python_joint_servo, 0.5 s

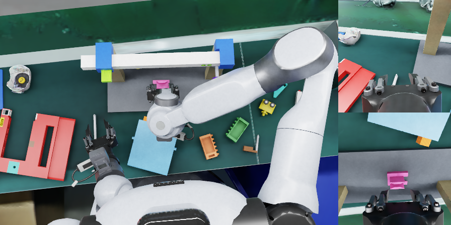R joints -150 -72 87 117 -36 -29 -70, 411 -10 76, 50 3 -87, 6 100 7, 49. L joints 104 -81 -11 -134 -20 32 -46, 313 202 68, 74 21 -64, 27 -96 0, 49. Camera 120 -3 1273, 17 -2 -99, -11 -99 0
right.servo_j([-2.623, -1.258, 1.523, 2.039, -0.634, -0.513, -1.216])
right.gripper.move(0.049)
left.servo_j([1.816, -1.406, -0.188, -2.341, -0.347, 0.556, -0.799])
left.gripper.move(0.049)

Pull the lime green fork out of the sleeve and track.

right.servo_j([-2.650, -0.815, 1.660, 2.251, -0.614, -0.366, -0.773])
right.gripper.move(0.026)
